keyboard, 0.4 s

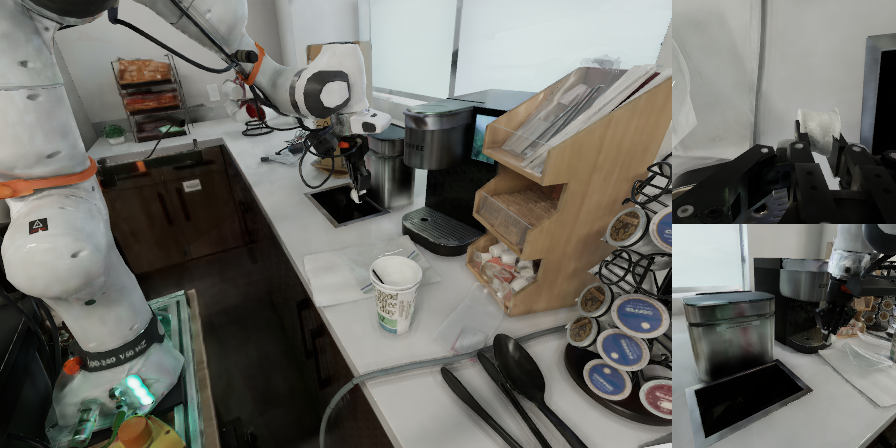R 37 352 766, 9 99 5, -26 -2 96, 19. Camera 480, -4 49 87, 100 8 0

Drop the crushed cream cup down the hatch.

> a29 f28 w93 x18
